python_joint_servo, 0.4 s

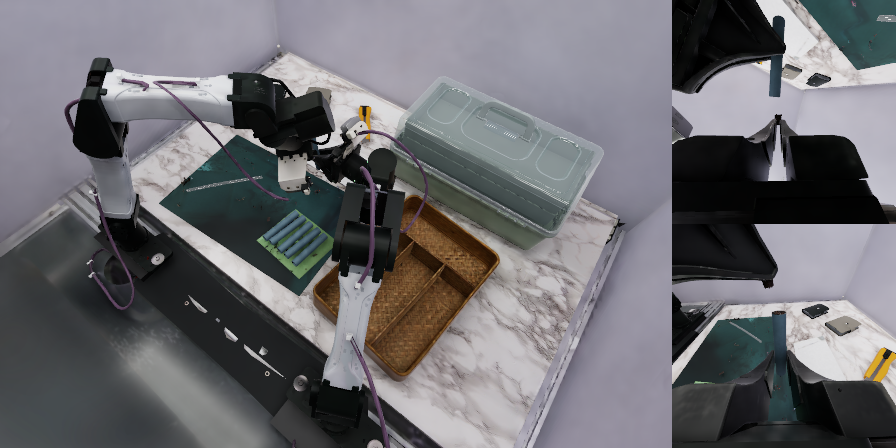R joints 26 134 74 70 -63 10, 404 65 133, 1 100 9, 100 -1 -3, 17. L joints -46 109 100 -63 -35 97, 385 92 227, 60 22 -77, -59 77 -24, 4. Camera -58 -349 831, 41 32 -85, 62 -79 0
right.servo_j([0.461, 2.334, 1.289, 1.223, -1.096, 0.177])
right.gripper.move(0.017)
left.servo_j([-0.810, 1.895, 1.749, -1.097, -0.608, 1.700])
left.gripper.move(0.004)

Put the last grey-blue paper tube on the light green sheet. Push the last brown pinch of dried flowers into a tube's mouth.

right.servo_j([0.466, 2.361, 1.328, 1.283, -1.141, 0.196])
right.gripper.move(0.010)
left.servo_j([-0.820, 1.904, 1.743, -1.104, -0.652, 1.738])
left.gripper.move(0.000)
